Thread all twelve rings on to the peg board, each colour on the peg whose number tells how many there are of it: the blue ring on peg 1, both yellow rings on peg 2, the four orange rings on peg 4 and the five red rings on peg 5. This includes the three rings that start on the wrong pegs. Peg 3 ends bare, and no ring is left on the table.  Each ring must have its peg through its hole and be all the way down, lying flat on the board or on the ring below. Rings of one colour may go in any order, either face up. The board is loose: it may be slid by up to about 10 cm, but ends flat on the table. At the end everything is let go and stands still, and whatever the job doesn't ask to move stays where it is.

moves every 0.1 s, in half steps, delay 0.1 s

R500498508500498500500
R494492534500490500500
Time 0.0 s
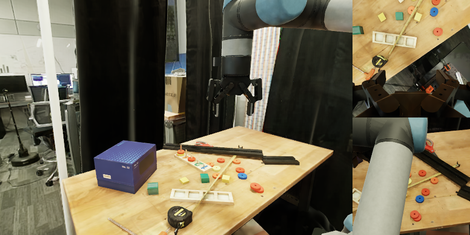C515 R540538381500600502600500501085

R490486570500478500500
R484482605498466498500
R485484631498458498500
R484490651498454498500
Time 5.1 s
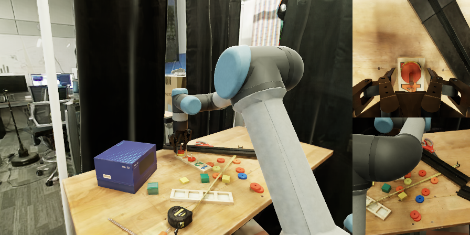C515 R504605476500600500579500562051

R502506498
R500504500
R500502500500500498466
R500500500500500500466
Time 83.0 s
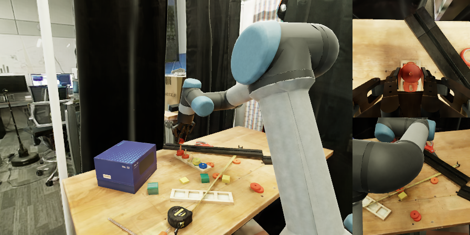C515 R504591476482595524579500561033

R498514500
R500514500
R500514498
R500510498
R500508498
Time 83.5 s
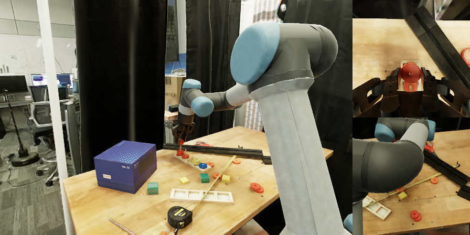C515 R504592476482595524579500561033

R500506500
R500504500
hold
hold
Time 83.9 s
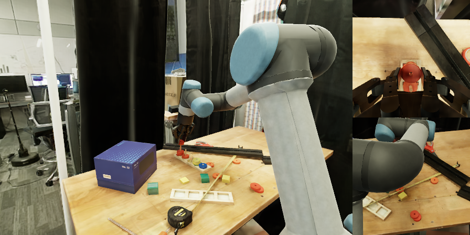C515 R504592476482596524579500561033

hold
R500508498504500504490
R500516498508500506490
R500516498508500506490
R500502500
R502496500
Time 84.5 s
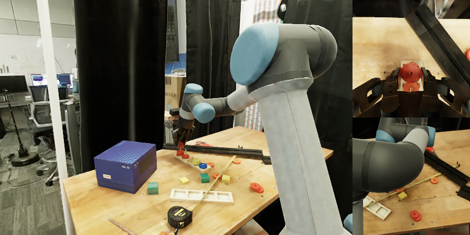C515 R504596475479594527579500561033

R502494500
R502494500
R502494500
R502496500
hold
R500498500
hold
R500498502
R500500502
R500502502
hold
R500504502498500498490
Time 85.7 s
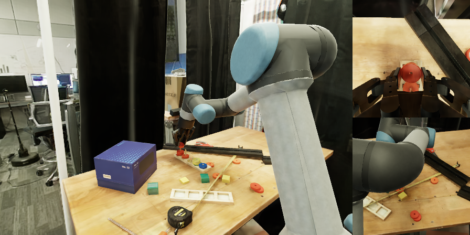C515 R504596476479594527579500561033

R498506502488500491490
R498506504481500485490
R496506504473500481490
R498506504471500478490
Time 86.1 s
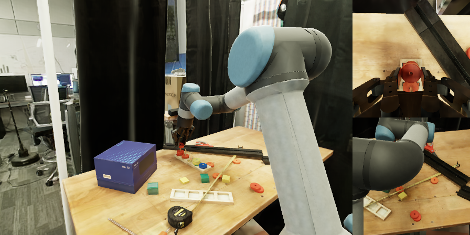C515 R504596476485597520579500561033

R496508504471500476490
R498508504471500476490
R496514502481500485490
R498518502492500494490
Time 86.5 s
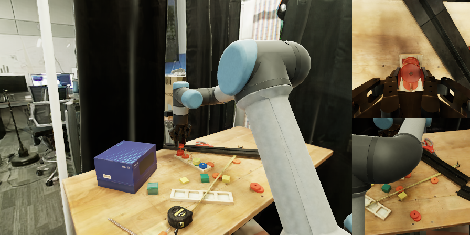C515 R504597476499600502579500561033

R498520500
R498520500
R498518500
R498518500
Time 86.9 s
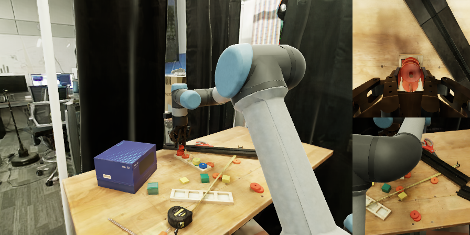C515 R504600476500600501579500561033

R500516500
R500516498
R500514498
R500512500
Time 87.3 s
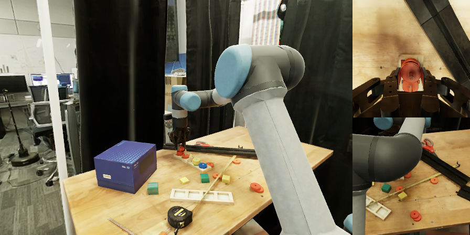C515 R504601476500600501579500561033

R500510500498500500518
R500508500498500500518
R500506500498500500518
R500504502500500498508
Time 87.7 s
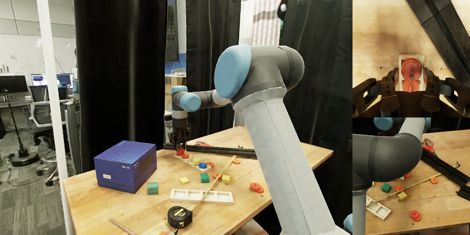C515 R504602476500600500579500561047

R500494500
R498484500
R498476500
R498476502
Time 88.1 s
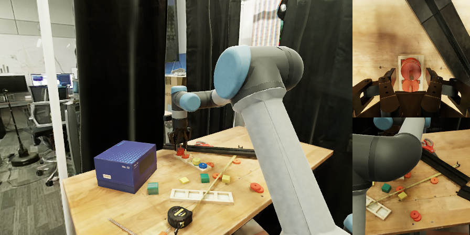C515 R504602476501600500579500561051

R498482502
R498486502
R498486500
R500488500
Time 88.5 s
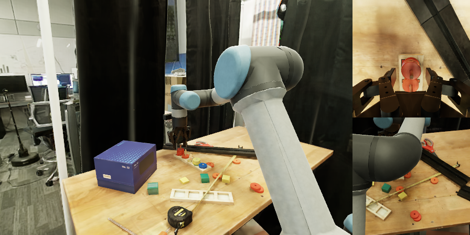C515 R504601476501600499579500561051

R500490500
R500494500
R500496500
hold
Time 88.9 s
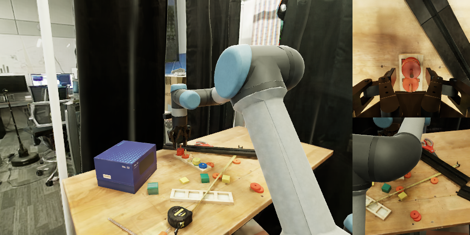C515 R504600476501600500579500561051

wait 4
R508496496
R533488486
R570478470
R607470450
R632466429
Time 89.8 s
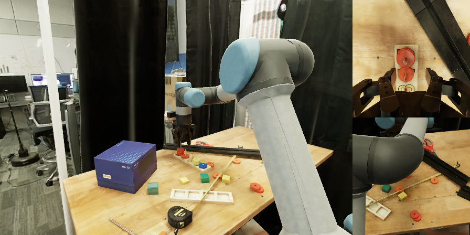C515 R511597473501600500579499561051

R647470406
R657478382
R655488364
R646502350
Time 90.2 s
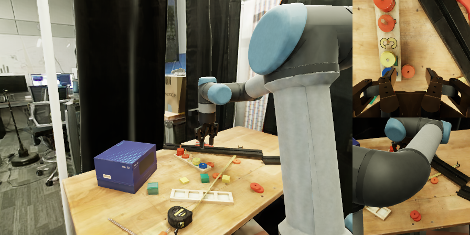C515 R538591455501600500579499561051

R631518341
R611530340
R590542345
R570548360
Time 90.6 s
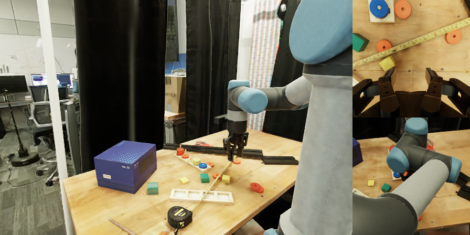C515 R561595426501600500579499561051

R552546383
R535540412
R519528445
R507514474
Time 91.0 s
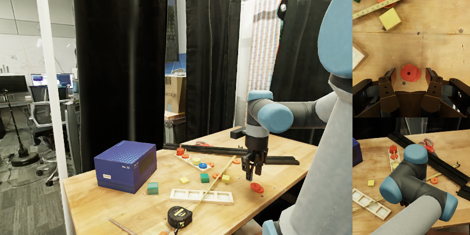C515 R570602406501600501579499561051

R502506492
hold
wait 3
R500512500
R500522500
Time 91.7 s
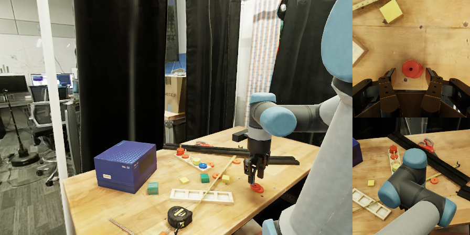C515 R571603404501600501579499561051

R500528500
R500526498
R500524498
R500518498
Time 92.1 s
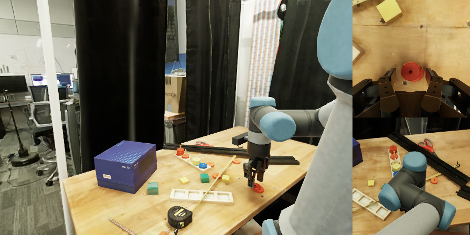C515 R571607404501600501579499561051

R500512500
R500508500
R500508498
R500508498
